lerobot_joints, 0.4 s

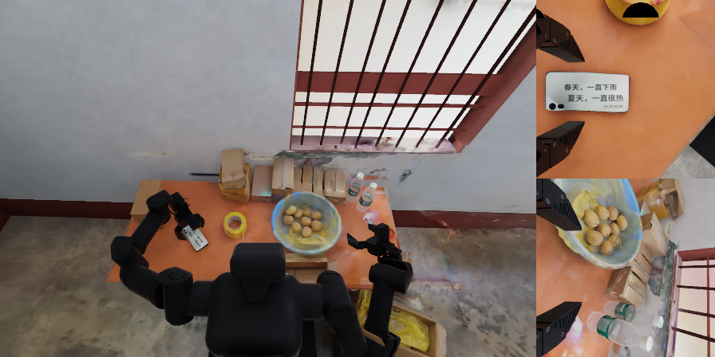R joints 27 -21 -49 -134 -10 52 63, 374 -433 175, 74 35 -58, 41 -91 -3, 108. L joints -49 58 -56 -76 -20 -35 -83, 412 354 33, -8 -7 -99, -66 75 0, 94. Camera -191 -43 1388, 57 1 -82, 1 -100 -1
{"right_j1.pos": 26.8, "right_j2.pos": -20.9, "right_j3.pos": -48.7, "right_j4.pos": -134.1, "right_j5.pos": -10.2, "right_j6.pos": 52.1, "right_j7.pos": 62.5, "right_grip.pos": 100, "left_j1.pos": -49.3, "left_j2.pos": 58.3, "left_j3.pos": -56.2, "left_j4.pos": -75.6, "left_j5.pos": -19.9, "left_j6.pos": -35.1, "left_j7.pos": -83.0, "left_grip.pos": 88}

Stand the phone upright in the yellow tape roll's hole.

{"right_j1.pos": 26.8, "right_j2.pos": -20.9, "right_j3.pos": -48.7, "right_j4.pos": -134.1, "right_j5.pos": -10.2, "right_j6.pos": 52.1, "right_j7.pos": 62.5, "right_grip.pos": 100, "left_j1.pos": -49.3, "left_j2.pos": 56.8, "left_j3.pos": -57.0, "left_j4.pos": -72.4, "left_j5.pos": -21.9, "left_j6.pos": -37.7, "left_j7.pos": -81.1, "left_grip.pos": 88}
